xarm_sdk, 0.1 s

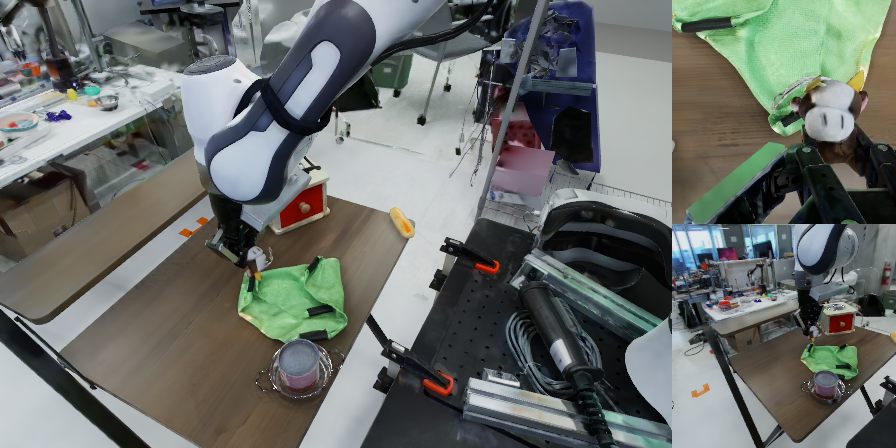R 655 124 107, 2 -2 -100, -10 100 -2, 29. Camera 231 478 630, 41 -64 -65, -84 -54 0
arm.set_servo_cartesian([655.2, 124.0, 106.9, -179.0, 1.1, -174.5])
arm.set_gripper_position(277)

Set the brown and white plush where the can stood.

arm.set_servo_cartesian([700.7, 177.9, 70.8, -179.9, -0.2, -175.5])
arm.set_gripper_position(1)
